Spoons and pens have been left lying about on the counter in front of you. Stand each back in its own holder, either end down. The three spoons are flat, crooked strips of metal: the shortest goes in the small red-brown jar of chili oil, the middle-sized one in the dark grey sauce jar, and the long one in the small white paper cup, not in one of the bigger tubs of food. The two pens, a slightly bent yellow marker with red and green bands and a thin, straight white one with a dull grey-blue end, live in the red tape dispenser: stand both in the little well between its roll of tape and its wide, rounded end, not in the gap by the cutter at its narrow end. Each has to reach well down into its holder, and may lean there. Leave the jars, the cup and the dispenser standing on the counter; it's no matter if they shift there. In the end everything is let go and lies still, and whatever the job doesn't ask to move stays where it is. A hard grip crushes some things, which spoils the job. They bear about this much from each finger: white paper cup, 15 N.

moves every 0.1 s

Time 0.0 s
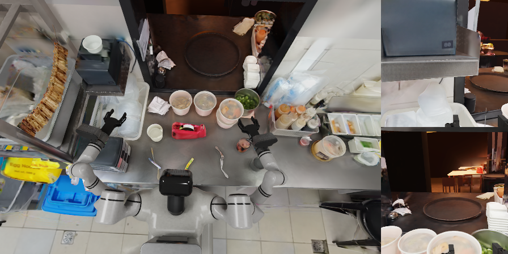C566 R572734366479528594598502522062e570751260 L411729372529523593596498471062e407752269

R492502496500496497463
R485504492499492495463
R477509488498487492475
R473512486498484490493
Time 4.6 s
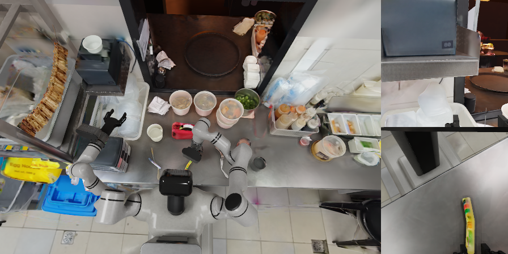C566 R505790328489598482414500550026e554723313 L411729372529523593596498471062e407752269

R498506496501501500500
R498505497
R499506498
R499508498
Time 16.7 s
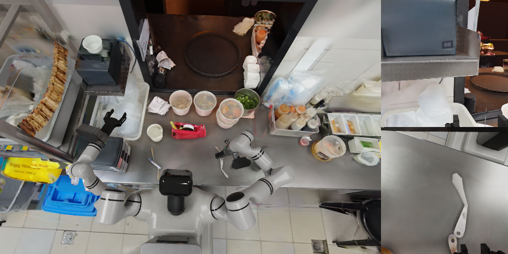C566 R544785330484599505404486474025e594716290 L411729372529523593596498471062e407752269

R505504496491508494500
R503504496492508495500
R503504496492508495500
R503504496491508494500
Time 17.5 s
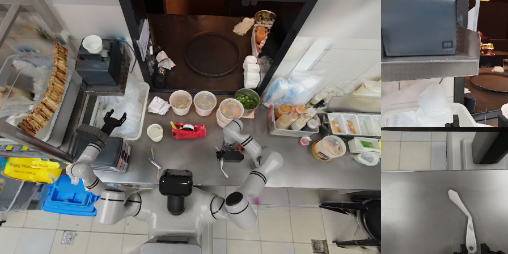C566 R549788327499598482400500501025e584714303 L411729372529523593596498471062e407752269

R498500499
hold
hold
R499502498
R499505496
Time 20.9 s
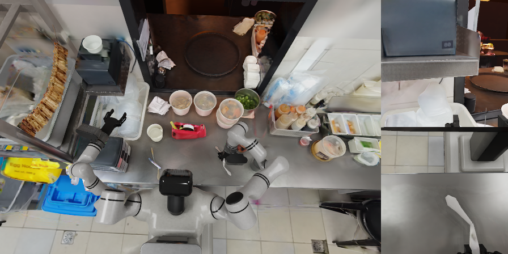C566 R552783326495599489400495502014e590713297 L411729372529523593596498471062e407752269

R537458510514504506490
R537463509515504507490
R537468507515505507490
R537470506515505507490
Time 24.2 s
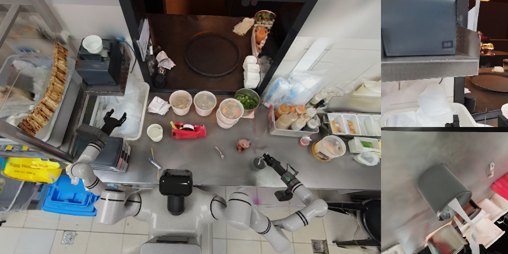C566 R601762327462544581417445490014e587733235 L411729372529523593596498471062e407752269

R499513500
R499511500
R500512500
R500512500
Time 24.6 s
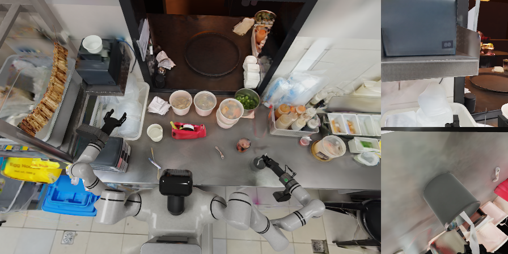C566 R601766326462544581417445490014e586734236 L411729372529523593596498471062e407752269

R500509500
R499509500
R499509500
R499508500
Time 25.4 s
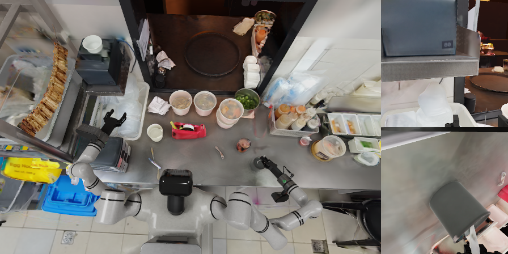C566 R601771326462544581417445490015e586736237 L411729372529523593596498471062e407752269

R499501500500500500510
hold
hold
hold
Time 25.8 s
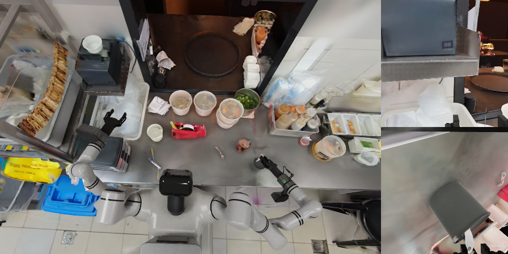C566 R601771326462544581417445490025e585736237 L411729372529523593596498471062e407752269

hold
R500489493499499500500
R500478485
R489475491496497496500
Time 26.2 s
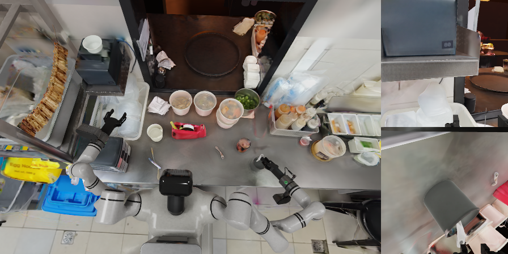C566 R600766323461546580417445490025e586734234 L411729372529523593596498471062e407752269

R475480499493495493500
R482489502496496494500
R482497504495496494500
R474499509492494493500
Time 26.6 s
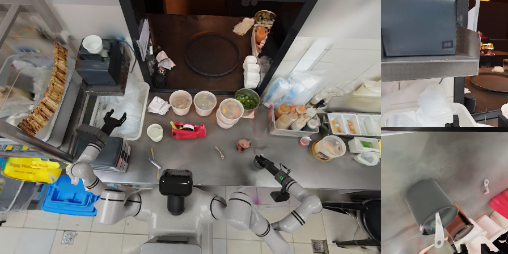C566 R590762325460556573413451489025e586733232 L411729372529523593596498471062e407752269

R469500512492493491500
R471503513492493491500
R471506513492493491500
R471506514492493491500
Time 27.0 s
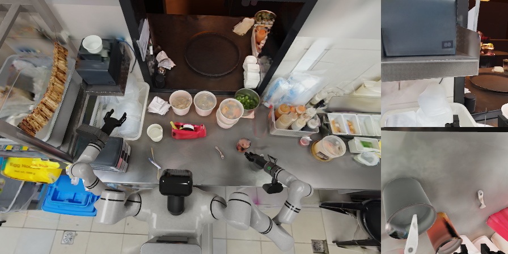C566 R578764330461569561409460487025e590731237 L411729372529523593596498471062e407752269

R471508515492493491500
R472508515492492491500
R473509515492492491500
R473510515492492491500
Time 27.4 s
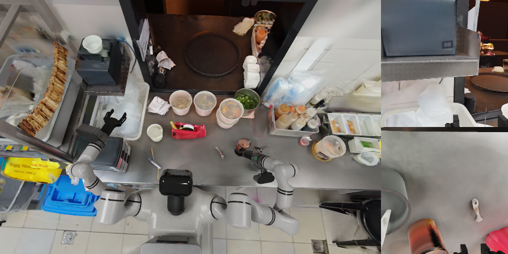C566 R567768334463579549407467483025e596728248 L411729372529523593596498471062e407752269

R473512515492492491500e506497548
R473512515493492491500e501497551
R473513515493493491500
R473514514492493491500
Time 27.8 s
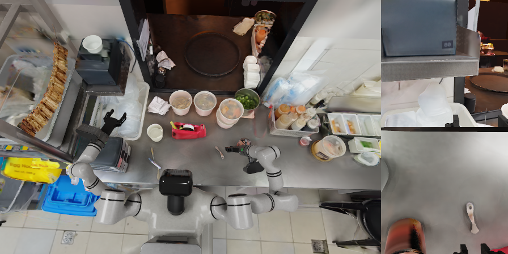C566 R555775340471590533405478476025e596726270 L411729372529523593596498471062e407752269

R476513514492492492500
R478512513492492492500
R482511510492493492500
R484509508492493492500
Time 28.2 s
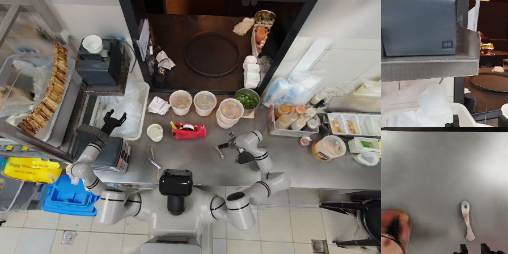C566 R547781344479596519406485469025e591723288 L411729372529523593596498471062e407752269

R488508507492493492500
R489507506492493492500
R491506504492493492500
R492505503492493492500
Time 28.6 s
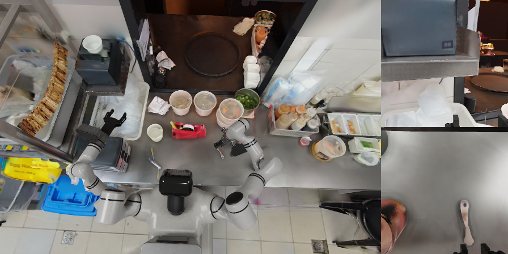C566 R544784346488599507408491462025e583720300 L411729372529523593596498471062e407752269

R494504503492493492500
R495504503492493492500
R496504502492493492500
R495504501492493492500
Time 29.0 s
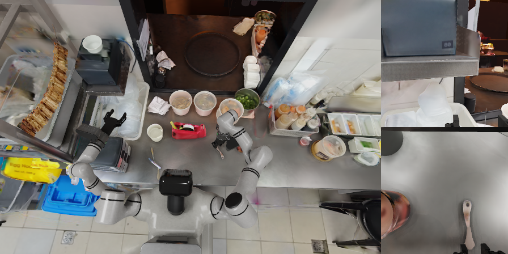C566 R543787346501600492412497453025e572715311 L411729372529523593596498471062e407752269

R496504501492493492500
R496504501491493492500
R497502501495496495500
R496499501
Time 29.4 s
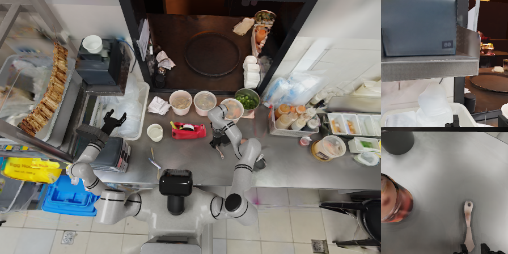C566 R541788347510598484415500447025e561711316 L411729372529523593596498471062e407752269

hold
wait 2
R502502498
R503503496
R505504495500502500500
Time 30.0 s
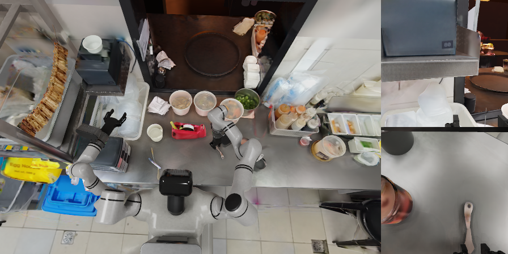C566 R542789346510598484415500447025e562712316 L411729372529523593596498471062e407752269

R505505496
R504506497
R502504499
R501505499
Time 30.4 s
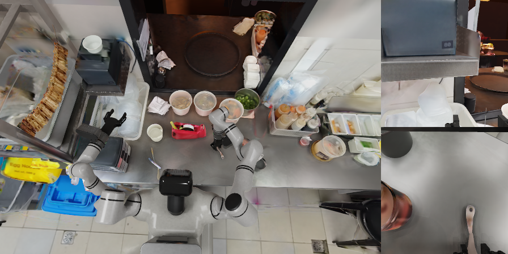C566 R543791345510598484415500448025e564713315 L411729372529523593596498471062e407752269

R501506499
R501507498
R500508498
R500507498
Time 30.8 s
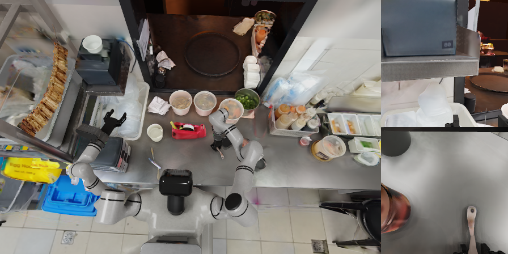C566 R543793344510598484415500448025e564715314 L411729372529523593596498471062e407752269

R500505499
R501504500
R501504499
R501504499
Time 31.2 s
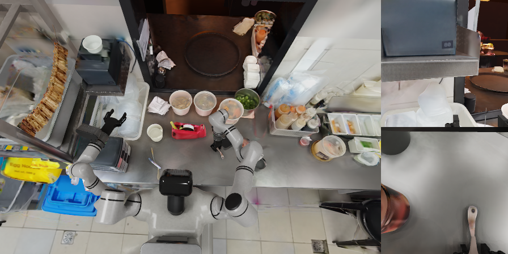C566 R543794344510598484415500448025e564716314 L411729372529523593596498471062e407752269

R500500500
hold
R500499500
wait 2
R500500500500500500492
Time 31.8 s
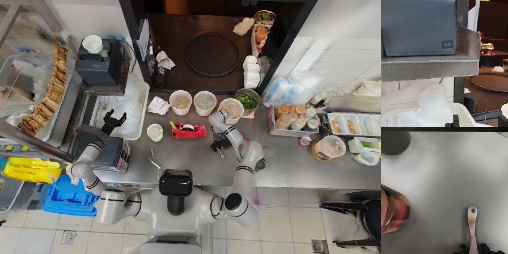C566 R543794344510598484415500448024e564716314 L411729372529523593596498471062e407752269

R500501500500500500492
R500501500500500500495
R500502499
R500502499500500500483
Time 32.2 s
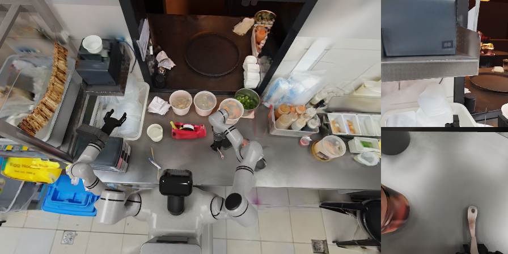C566 R543795344510598484415500448017e564716314 L411729372529523593596498471062e407752269

R500502500500500500483
R500501500500500500485
R500501500500500500485
R502487501502500501485
R504473502505500502490
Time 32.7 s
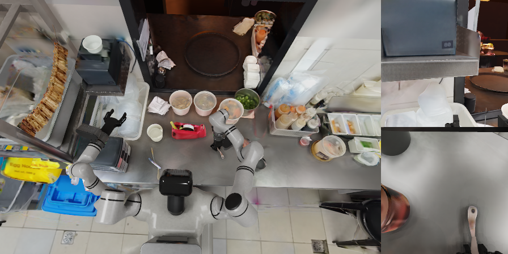C566 R543791344509599486415500448016e567715313 L411729372529523593596498471062e407752269

R511457506511502504490
R517449508516503506490
R525447509518503506490
R528450509518503506490e548476472
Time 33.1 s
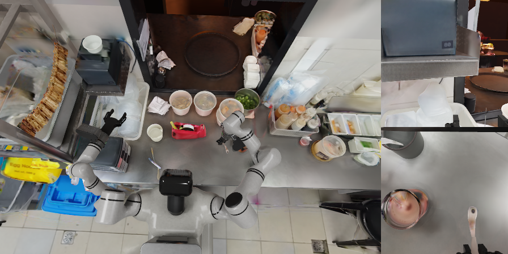C566 R548773347501600506414504450016e580711308 L411729372529523593596498471062e407752269

R531455510518504506490e546477466
R534457513518504506490
R534467510518504506490
R531475508518503507490
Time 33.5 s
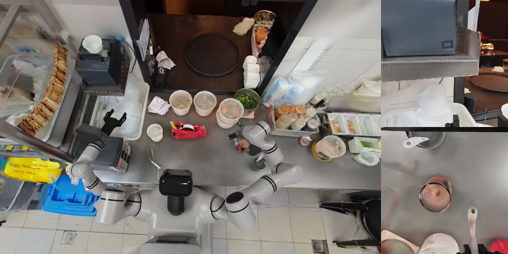C566 R560755353491593535411508455016e597706290 L411729372529523593596498471062e407752269

R530485505517503507490
R530490505518504507490
R526496502518504507490
R523501500517504508490
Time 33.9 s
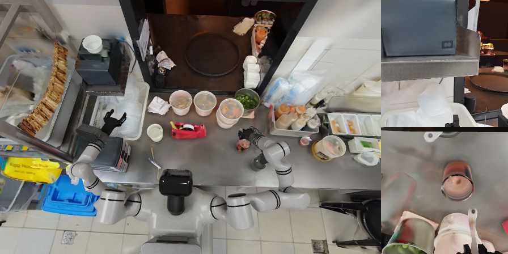C566 R571750356484579559409511461016e602716268 L411729372529523593596498471062e407752269

R518504497517504508490
R515506495517504508490
R512507493517504509490
R510506492517504509490
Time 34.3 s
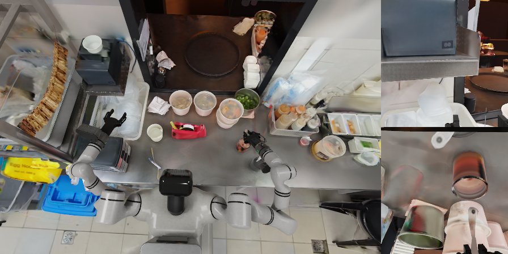C566 R576751355480562576407512466016e594731249 L411729372529523593596498471062e407752269

R506505491516504509490
R505504492514504509490
R505504494511503507490
R504503495509503506490
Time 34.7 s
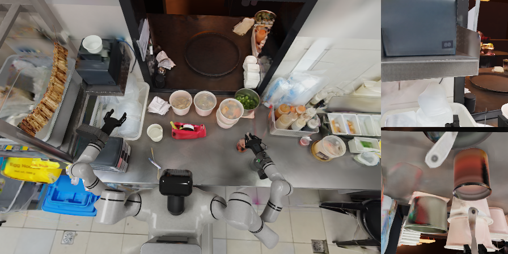C566 R579753352478542588405510471016e577742236 L411729372529523593596498471062e407752269

R503503495508502505490
R503504496507502504490
R503505497505502504490
R502505497504501503490
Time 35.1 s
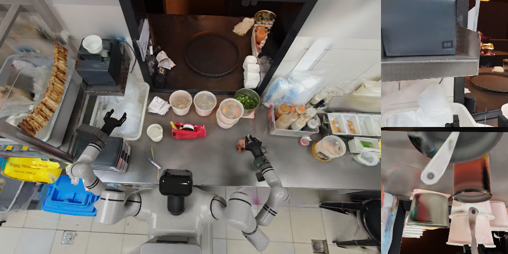C566 R580755350478533592404508474016e569746233 L411729372529523593596498471062e407752269

R501502498503501502490
R500500500
hold
hold
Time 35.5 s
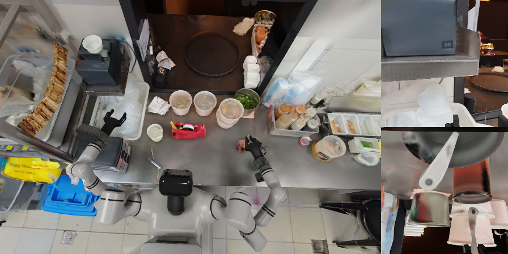C566 R580755350478531593404507475016e567746233 L411729372529523593596498471062e407752269

hold
R501508498
R502517497
R501524497
R499524498
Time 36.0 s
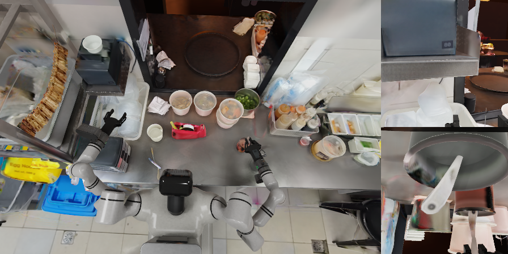C566 R581761349478531593404509475016e564747233 L411729372529523593596498471062e407752269

R499520499e497499497
R498510500e503497494
R501508499
R502510499
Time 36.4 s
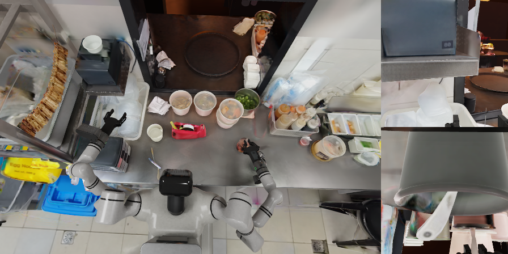C566 R581768349478531593404508475016e564747232 L411729372529523593596498471062e407752269

R500511499
R498508500
R498507500e504497496
R498507500e505496495
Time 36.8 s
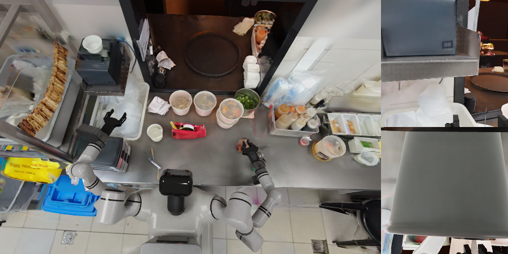C566 R580771349478530593404507474016e563747232 L411729372529523593596498471062e407752269

R502507498
R501506499
R500503500500500500514
R499501500500500500511
